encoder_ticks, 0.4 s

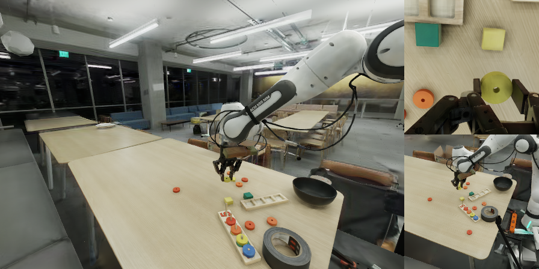R joints -4 15 4 -116 -2 133 28, 601 -2 102, 2 1 -100, 46 89 1, 36. Camera 201 562 488, 68 -69 -25, -71 -70 -1
2002,2219,2093,727,2027,3566,2372,36

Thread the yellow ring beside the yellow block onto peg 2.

2068,2063,2137,511,2034,3617,2495,0
